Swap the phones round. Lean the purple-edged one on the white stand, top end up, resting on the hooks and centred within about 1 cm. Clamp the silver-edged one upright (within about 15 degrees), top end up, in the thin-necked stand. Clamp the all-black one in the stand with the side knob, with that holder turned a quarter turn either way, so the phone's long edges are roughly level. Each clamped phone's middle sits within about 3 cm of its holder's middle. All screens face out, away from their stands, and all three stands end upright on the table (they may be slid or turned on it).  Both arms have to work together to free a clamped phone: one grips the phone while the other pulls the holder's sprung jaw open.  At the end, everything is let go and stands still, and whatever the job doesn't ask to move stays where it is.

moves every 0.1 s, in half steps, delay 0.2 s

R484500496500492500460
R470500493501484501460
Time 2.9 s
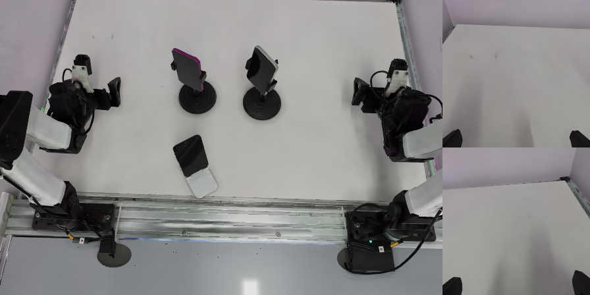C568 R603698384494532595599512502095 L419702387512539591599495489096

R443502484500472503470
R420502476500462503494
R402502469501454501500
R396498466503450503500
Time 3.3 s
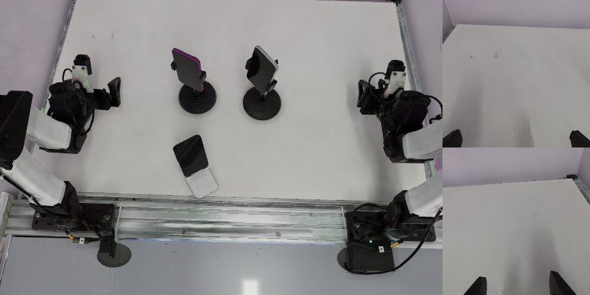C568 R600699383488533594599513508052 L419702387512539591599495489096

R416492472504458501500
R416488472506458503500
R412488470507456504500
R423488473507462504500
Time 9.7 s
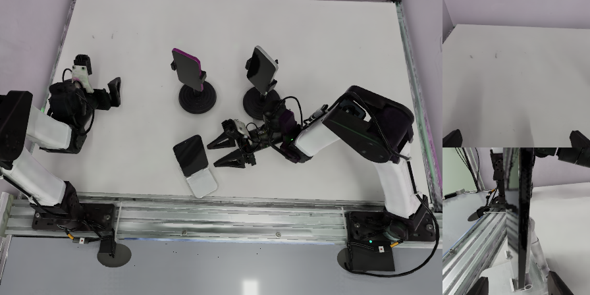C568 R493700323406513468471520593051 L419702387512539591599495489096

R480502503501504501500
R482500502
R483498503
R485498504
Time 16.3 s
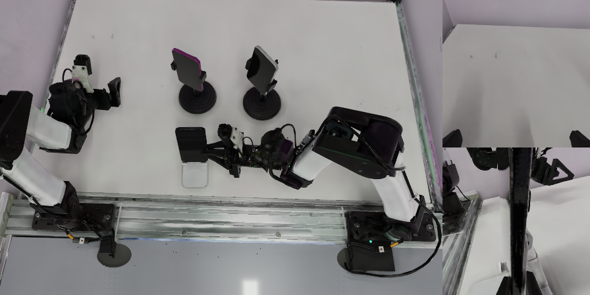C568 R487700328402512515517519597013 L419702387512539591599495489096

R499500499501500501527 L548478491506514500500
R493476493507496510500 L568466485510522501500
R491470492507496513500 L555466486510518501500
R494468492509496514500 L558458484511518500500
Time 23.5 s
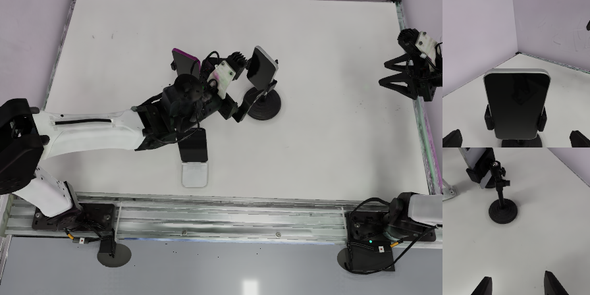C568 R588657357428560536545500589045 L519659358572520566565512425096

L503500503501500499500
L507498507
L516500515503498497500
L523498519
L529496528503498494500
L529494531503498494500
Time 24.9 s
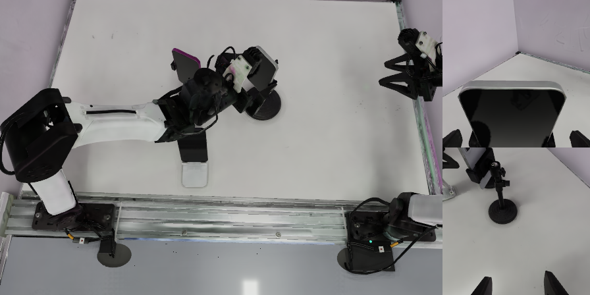C568 R588657357428560536545500589045 L527663365572520567566512426096

L510490510
L507490510
L504490510
L503490508
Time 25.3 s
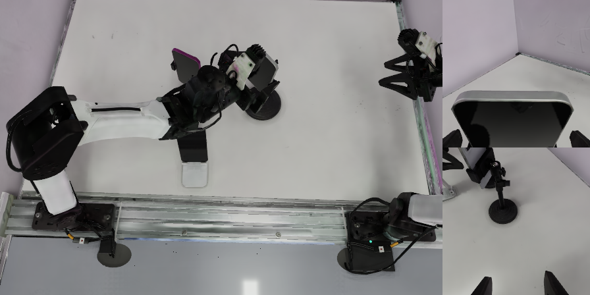C568 R588657356428560536545500589045 L528663366572520567566512426096

L501492504
L501492504
L500492503
L500492503
L500492503
L500492503
L501494501
L501496501
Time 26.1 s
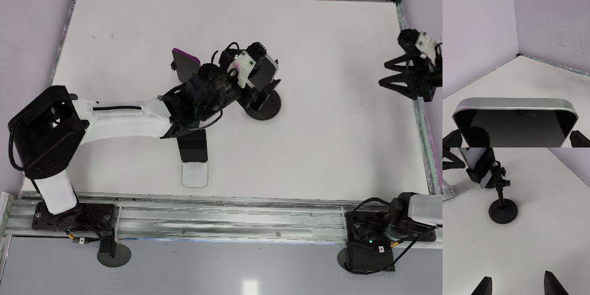C568 R588657356428560536545501589045 L529663367572519567566512426096

hold
hold
hold
hold
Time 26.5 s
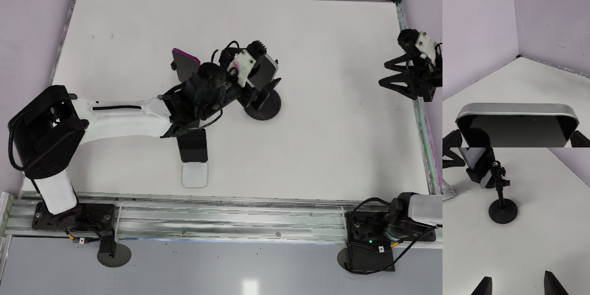C568 R588657356428560536545500589045 L529662367572518567566512426096

L500502500500498500465
L500500500500498500465
L499500499500498500477
L499500499500498500490
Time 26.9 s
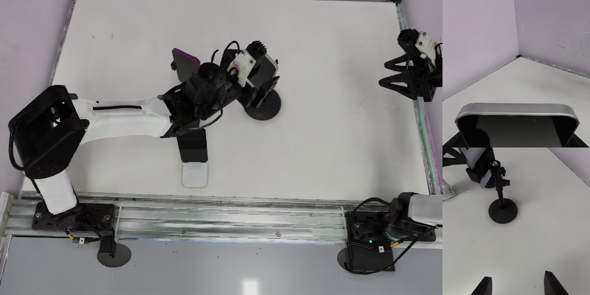C568 R588657356428560536545500589045 L529662367572518567566512426078

L499502499500498500490
L499504499499500501490
L497502500500496503490
L494500503499494504490
L496496504499490504490
L499490504499484504490
L513484498499478504490
L521480498500472503490
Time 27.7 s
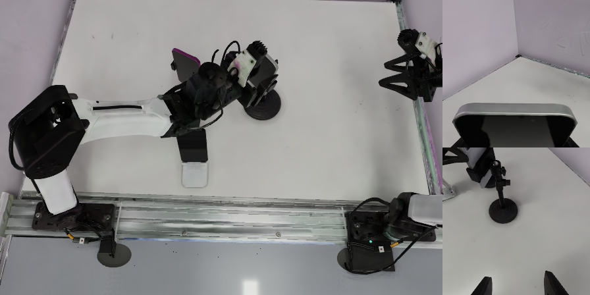C568 R588657356428560536545501589045 L529662367572519567566512426071

L538482487501468501490
L551484479500468500490
L559484471501468499490
L565488465500470497490
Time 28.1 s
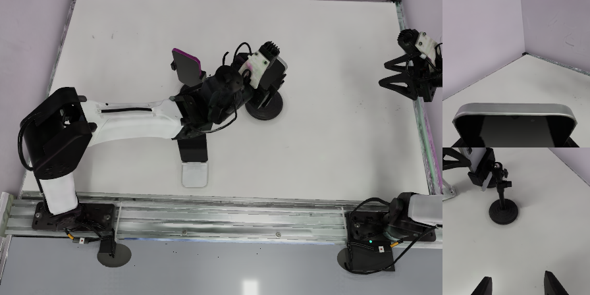C568 R588657356428560536545501589045 L534662367564521574572515433071

L565490462500470497490
L565492462497472497490
L563494461497472500490
L562496459497472500490
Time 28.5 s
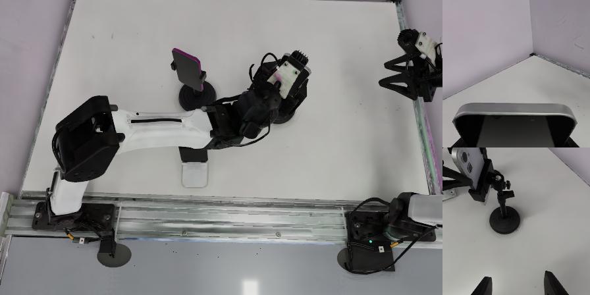C568 R588657356428560536545501589045 L546662362554520582580518443071

L563496458497474500490
L564496457499474499490
L562492459498480493490
L556490462498482487490
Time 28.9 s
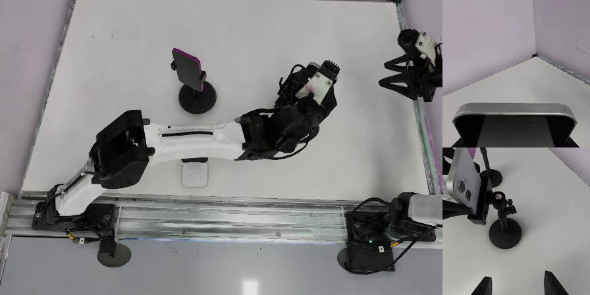C568 R588657356428560536545501589045 L560662357545520587586518452071

L538490470497488480490
L525488477494490475490
L504490484490494470490
L496492490484496465490
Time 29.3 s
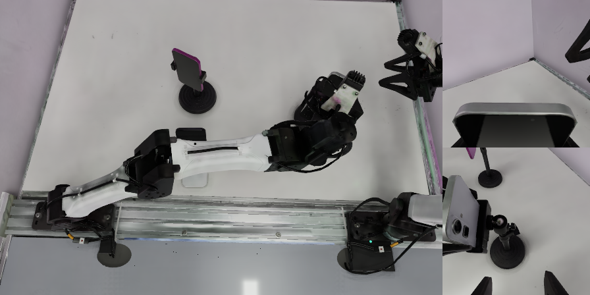C568 R588657356428560536545501589045 L570663353541518590589514457071

L491494492480498455490
L487496493475500451490
L486496495472502448490
L487498493471504447490
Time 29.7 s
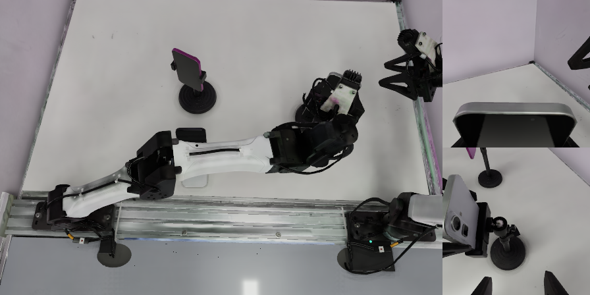C568 R588657356428560536545501589045 L570662353540516590591503460071

R496500493499502499500 L491500492470506448490
R491498483 L490502493470508448490
R484496468 L490502493470508448490
R475490457504506499500 L490504493470510448490
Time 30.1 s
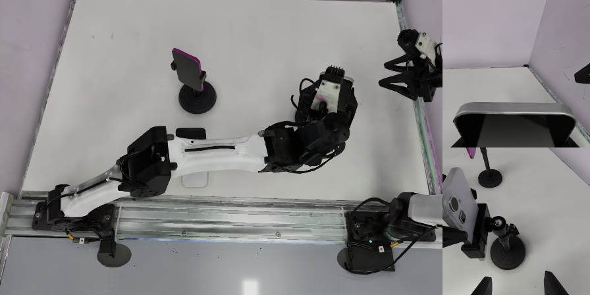C568 R588658356428560536545501589045 L567661354542516590590480462071

R464490451506504500500 L491506492471510452490
R463492458507504498500 L493508490473510459490
R467494474507502498500 L493508490477510466490
R479498490506504500500 L497508489481510476490
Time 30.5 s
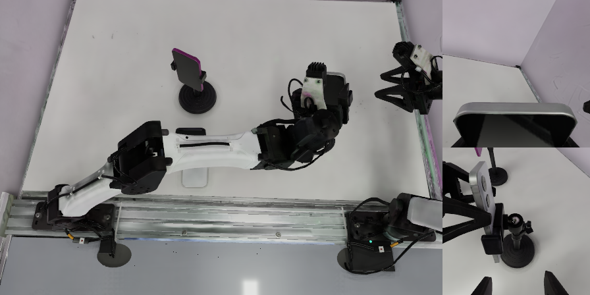C568 R584658348429561536546501589045 L565661355545515588583458464071

R484502499506504500500 L496508487484508482490
R484502502506502500500 L497508486486508486490
R482500502 L496510487487508487490
R482498502506500500500 L496510487486508489490
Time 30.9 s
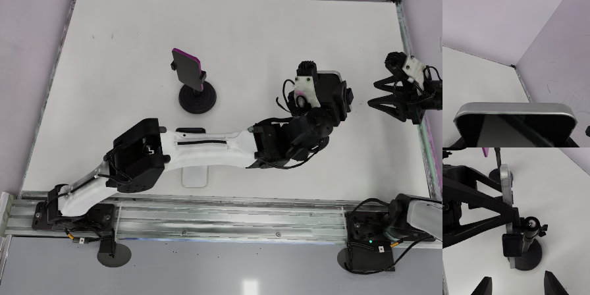C568 R580659344429560536546500589045 L564661356547515587578447467071

R487496504506502500500 L497510486487510490490
R489498506506500500500 L496512487487508493490
R489500506 L494512486489508495490
R489502506 L494512486490508496490
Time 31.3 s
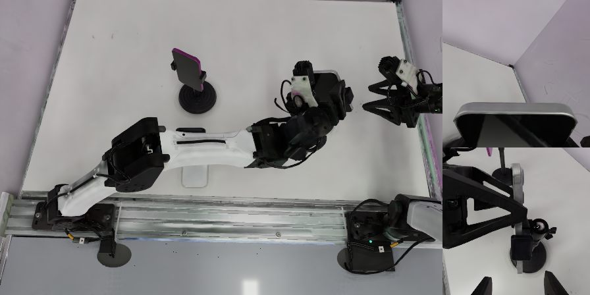C568 R578660343429560536545500589045 L564661356548514587575442468071

R490498507 L494512486490508499490
R494492509 L496512487492508500490
R496490510 L497512486492508500490
R497490509 L497512486492508503490
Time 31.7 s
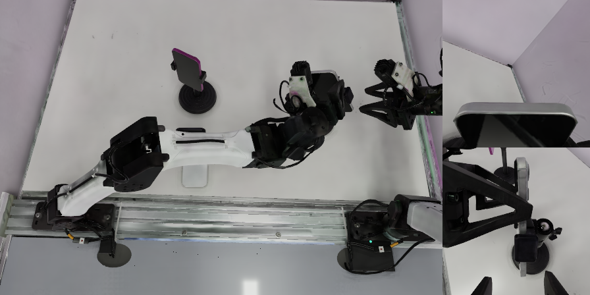C568 R577662343429561535544500590045 L563661356549514586573440468071

R497490509 L497512486492506503490
R497490509 L496512490494504506490
R497492509 L494510494497500506490
R497494506 L496510496499500507490
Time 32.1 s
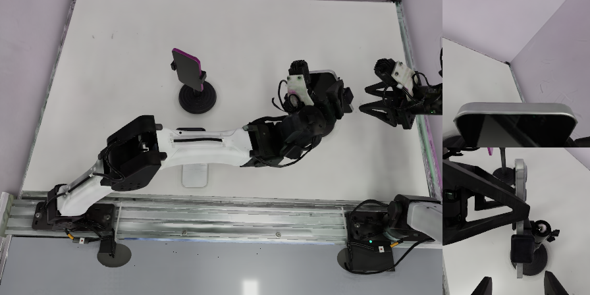C568 R576661343429560536544499590045 L563661356551515585571438468071

R499496504 L497510497500498506490
L499510499500498506490
L499510499500498506490
L499508499500498506490
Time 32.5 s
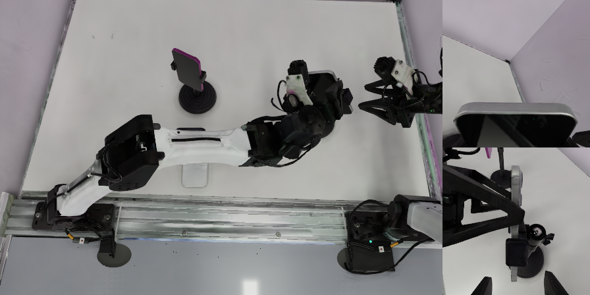C568 R576660344429560537545498589045 L563661356552516584571437468071

L499508499
L499506499
L501506499
L501506499
L501506499
L501506499
L500506500
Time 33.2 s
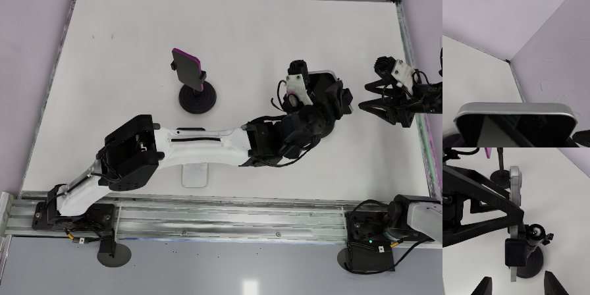C568 R576660344429560537545497589045 L563661356552517584571437468071

L500506500
L500506500
L500506500
L500506500
R500502506500502500500 L500504500
R500502514500506500500 L500504500
R492510517500508500500 L501504501
R486516517500508500500 L500504500
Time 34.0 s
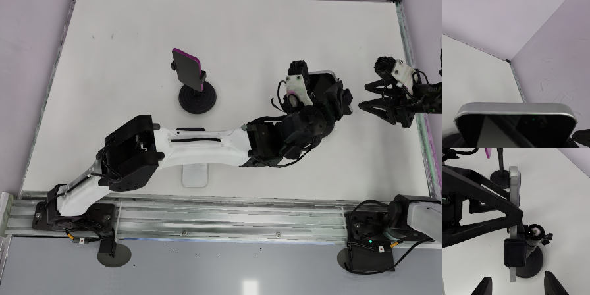C568 R576660344429560538545497589045 L562661355552517584571437469071

R482522516 L501504501
R485518516 L501504501
R488512516 L501504501
R489510514503504500500 L500504500
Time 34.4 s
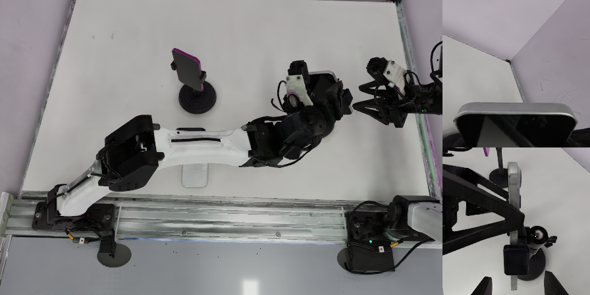C568 R573663345430560537546499589045 L562661355552517584571437469071

R489510511 L500504500
R489510509501502501500 L501504501
R490512507 L500504500
R492510506500500500500 L500504500
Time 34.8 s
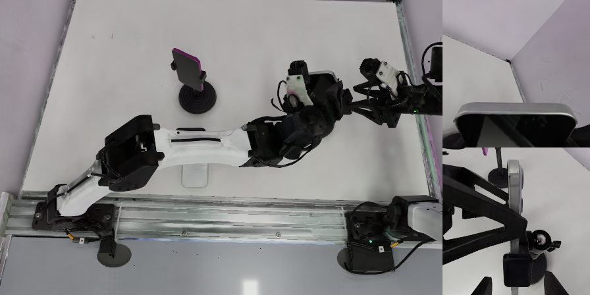C568 R571665346430561538546499589045 L562661355552517584571437469071

R496506507 L500504500
R499504507 L501504501
R500504508 L500504500
R499504507
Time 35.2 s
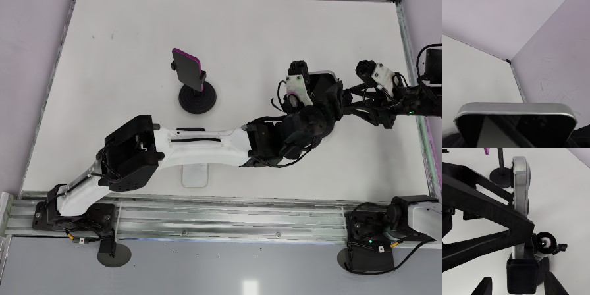C568 R570666346430561537546499589045 L563661355552517584571437469071

R502504507
R500504506
R500504506
R501504504
R500504503
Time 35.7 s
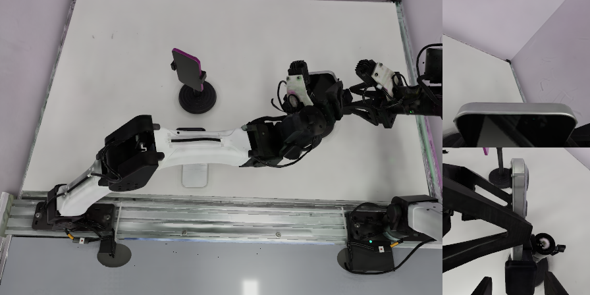C568 R570666346430560537546498589045 L563661355552517584572437469071

hold
hold
L500504500
L500504500
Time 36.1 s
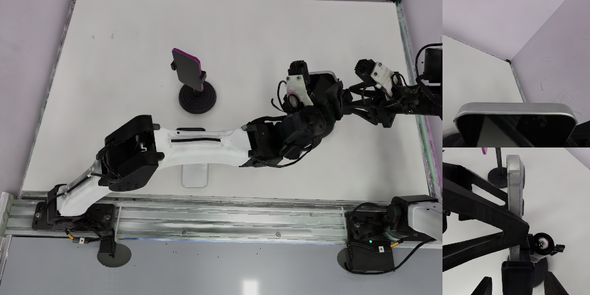C568 R570667347430561538546499589045 L563661355552517584572438469071

R500500500500500500469 L500504500
R499500499500500500469 L500504500
R500500500500500500480 L500504500
R500500497499500501489 L500504500
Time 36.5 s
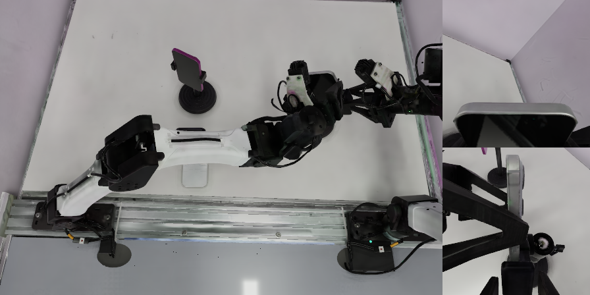C568 R570667347430561538546498589029 L563661355552517584572438469071

R500498497499500501490 L501504501
R500500497499500501490 L500504500
hold
R500500494
R503494494
R506488494501500501490
R508482494504500501490
R511474494507500501490
R513468493507500501490
R514462494510502501490
R515456496513502501490 L499502504
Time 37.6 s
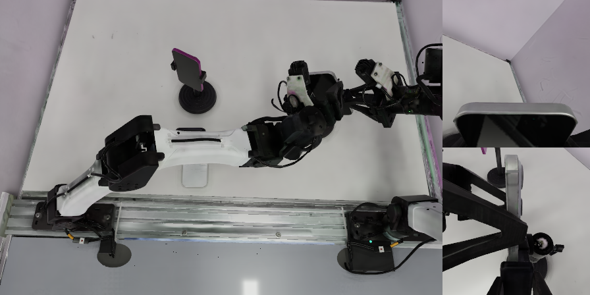C568 R570667347430560538546499589025 L563661355552517584572438468071

R517450497513502501490 L496502507
R517448500516502501490 L494502509
R518446501516502501490 L496502507
R517446503516504501490 L493502510
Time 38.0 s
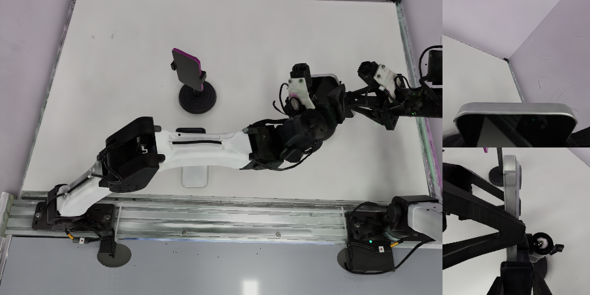C568 R571666345430561537546499589025 L564661353553516583571438467071

R518444504516504501490 L492502511
R518442504516504501490 L499484510504500496490
R518440504516504501490 L507466507508504489490
R521438507516504501490 L501468504515512487490
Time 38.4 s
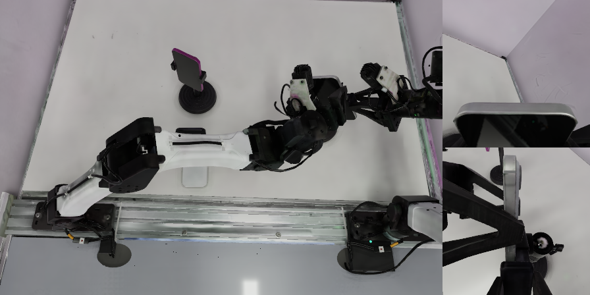C568 R572666344430561536546500589025 L565661352555516582570437466071

R519436510518504501490 L494472503520516486490
R514438511520504503490 L487474502525522485490
R509442514520502503490 L483472503525524488490
R506442517518504504490 L482474505525526488490
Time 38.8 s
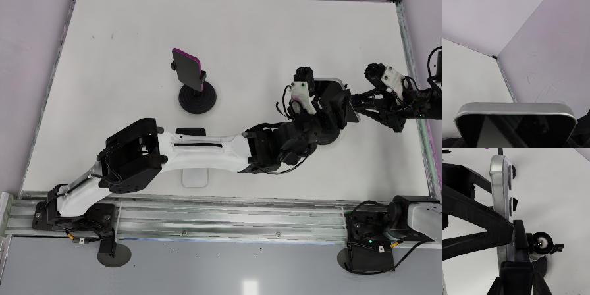C568 R574666343431562536547501588025 L566661350562510578564436457071

R507444518518504504490 L482474505527526490490
R502452521516504504490 L477478506525524491490
R499460524516504504490 L475482509524522493490
R493468527513504504490 L475482509523520494490
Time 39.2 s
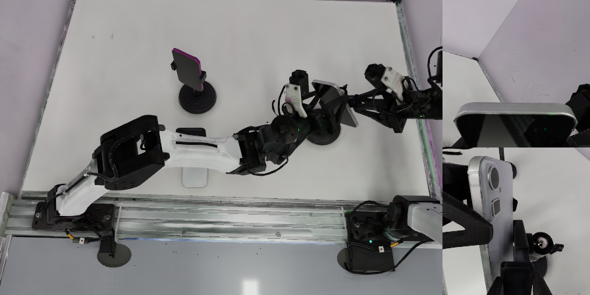C568 R574666343431563536546500589025 L566661348573498568553438442071

R488476530511504505490 L476482510521518495490
R482484530511504505490 L475492515517512500490
R481490529509504506490 L475500520514508503490
R483488529509504506490 L478496520511504503490
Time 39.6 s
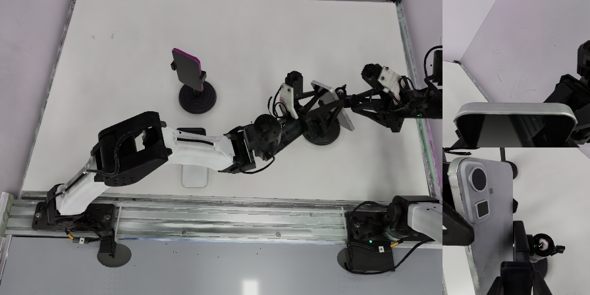C568 R573667343431563535545501589025 L564661346581489558542442430071

R486486528509506506490 L482492521509502503490
R489484528509506506490 L488488521507500501490
R488488527510506504490 L493484516506500503490
R488492524507504504490 L496482513
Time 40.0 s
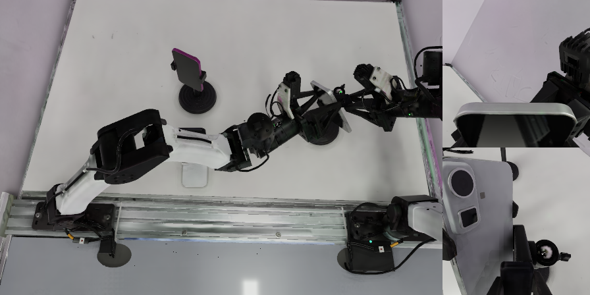C568 R570668345430563535545501589025 L563661346584486553538446425071

R486496520507502504490 L497478509
R489496517504502504490 L499472507
R492498514 L499462504503502491490
R493498513 L501454501503502489490
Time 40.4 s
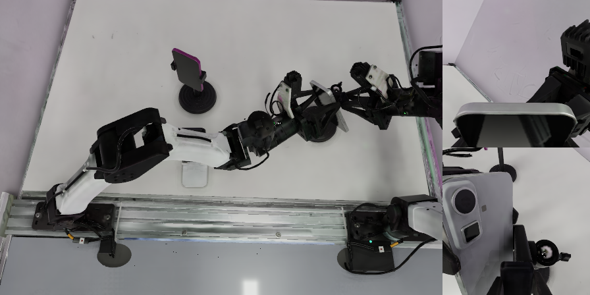C568 R569669346430562536546500589025 L563663346584488553541449424071

R495498511 L501450501501502487490
R496498510 L501450501501502487490
R497498509 L500448500500502486490
R497498509 L500446500501502484490
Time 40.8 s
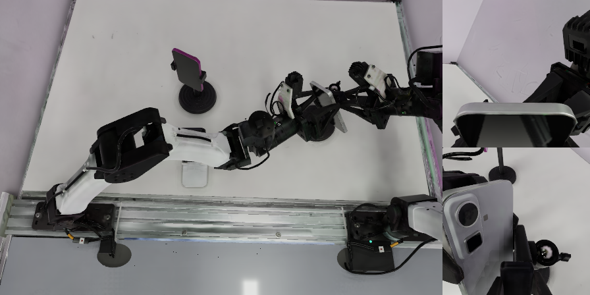C568 R568669347430561537546499589025 L564664347584490553542450424071

R497498509 L501446499501504484490
R499498507 L501448499501504484490
R499498507 L501448499501504484490
R499498504 L501452496500504486490
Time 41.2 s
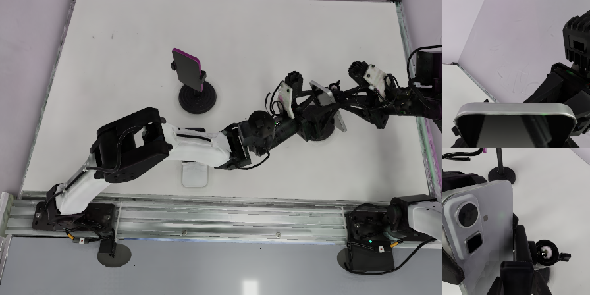C568 R568669347430561537546499589025 L563664347584490554543451424071

L501452493500504486490
L501452493501504484490
L500454492501504484490
L500454492501504484490
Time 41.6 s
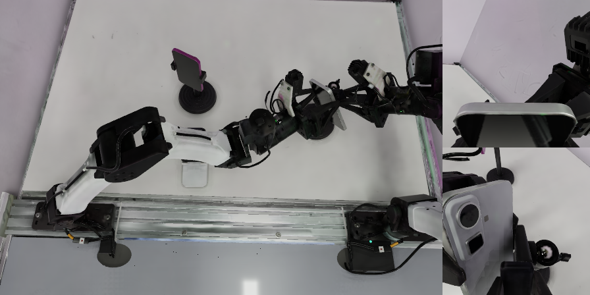C568 R567669348430560538547499588025 L563664348584491554544451425071

L501454490501504484490
L501456490503504486490
L500456492503504486490
L499458496504502487490
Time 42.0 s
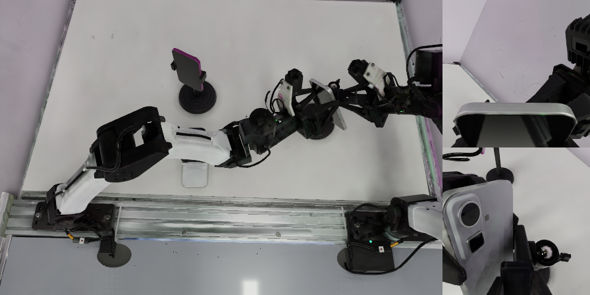C568 R568669348430560538547499588025 L563664348583491554543450425071

L497462497504500490490
L496466499504500490490
L494468500506498491490
L493472502504498493490
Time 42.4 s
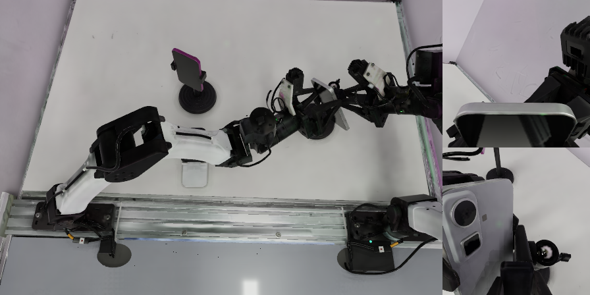C568 R567669348430560538547499588025 L564663348584490553541448425071

L494476500503498494490
L494482500
L496486501
L497496503
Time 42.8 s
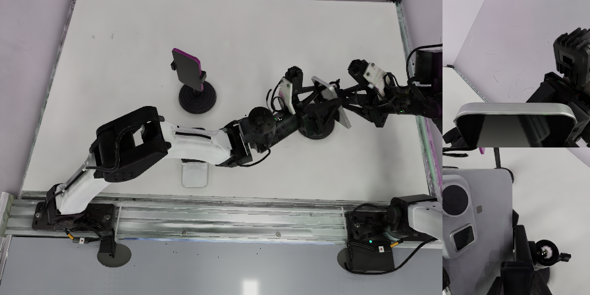C568 R567669348430560538547499588025 L564660348584487553539448424071

L497504503
L500510503
L501510501
L500510503
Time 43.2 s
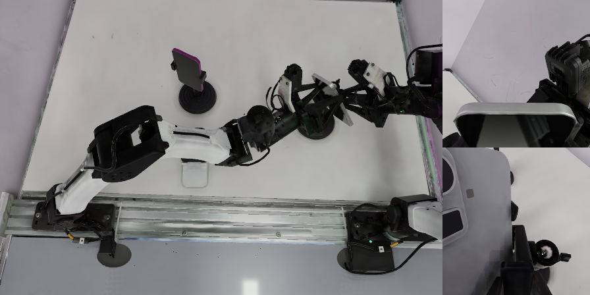C568 R567669348430560538547499588025 L563657348584485553538448424071

L501510501
L501510501
L501510501
L501510501
L501510501
L497508500
R501498499 L493506499500496503490
L489514489497494506490
L483520478494492509490
L474530461488494519490
L465538450482496527490
L446532458475496537490
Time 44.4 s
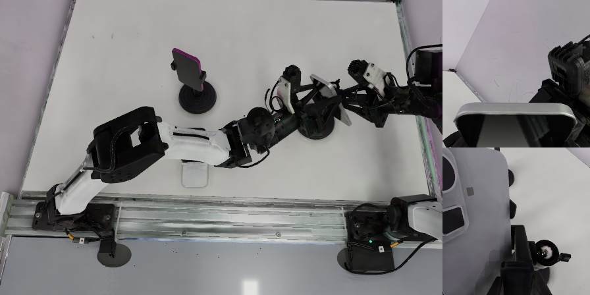C568 R567669348430560538547499588025 L562658347582486555541448425071

L426526473471494544490
L409520493467492546490
L402518506467492546490
L407532513467492543490
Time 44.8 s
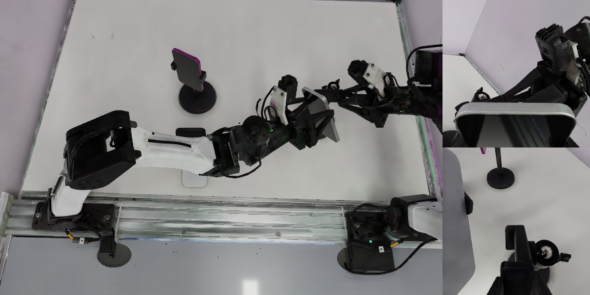C568 R567669348430560538546499589025 L555657339583503556549449429071

L406548520467490546490
L404564518465490547490
L398568513465492550490
L422568505469496540490
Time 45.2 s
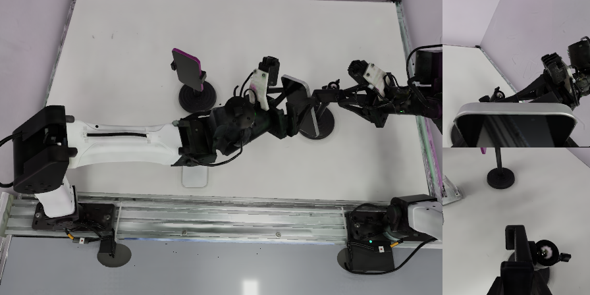C568 R567669348430560538546499589025 L543649340579518558558449437071

L421558504469496537490
L418552504471496536490
L407544504468496539490
L424530504474496530490
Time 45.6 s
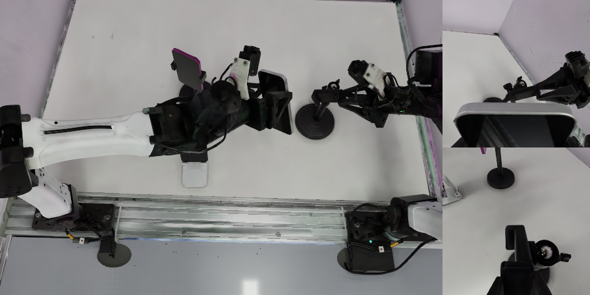C568 R567669348430560538546499589025 L531649342574535558567452443071

L422514505474496527490
L422506503472496526490
L412506504469496529490
L425512503473496524490
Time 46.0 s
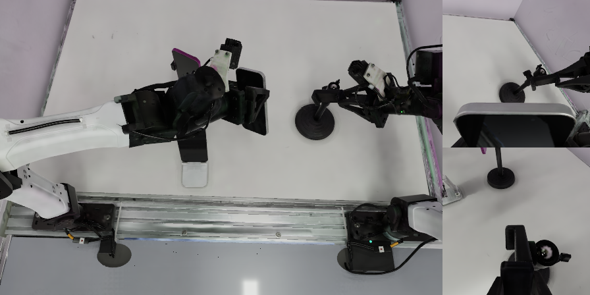C568 R567669348429560538546499589025 L520648343568549555574456449071

L422514500472496523490
L419520497469498526490
L409520499466496529490
L401518499465496530490
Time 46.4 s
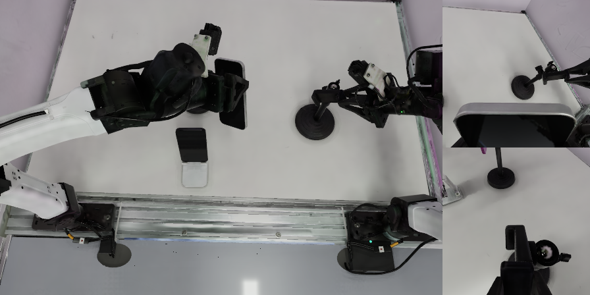C568 R568669348429560537546499589025 L508644345562558552578458453071

L395522493465496530490
L404532487465498530490
L404548484462500533490
L405558483461502535490
